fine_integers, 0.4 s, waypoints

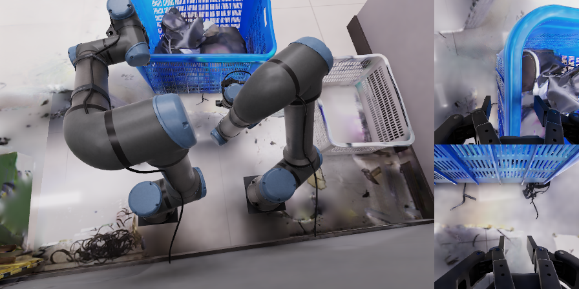R 478 -132 126, 34 -3 -94, -7 -100 0, 35. L 600 220 396, 26 -2 -97, 96 -7 26, 63. Camera -110 26 1204, 33 -7 -94, -11 -99 4
47823,-13242,12630,30779,-1070,5376,3475,60015,21987,39583,21536,20016,2668,6271

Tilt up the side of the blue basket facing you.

47838,-13232,12640,30790,-1071,5365,3413,61138,21885,35027,21580,20052,2552,5133
